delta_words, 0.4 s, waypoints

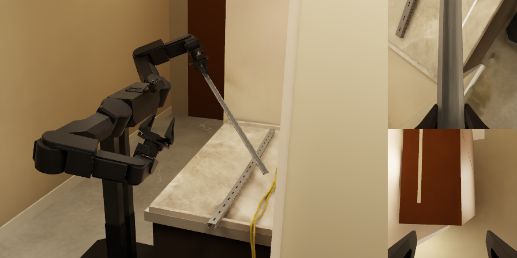R -99 466 1387, 39 -81 43, -91 -26 32, 64. L 59 515 2210, 40 88 -26, -91 37 -17, 23. Base. Camera 805, 0 34 94, 100 0 0

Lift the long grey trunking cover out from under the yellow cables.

R tipaway 0 open 1 L right 26 up 21 near 143 tipnear 6 cw 8 tipleft 1 close 23 B500500501
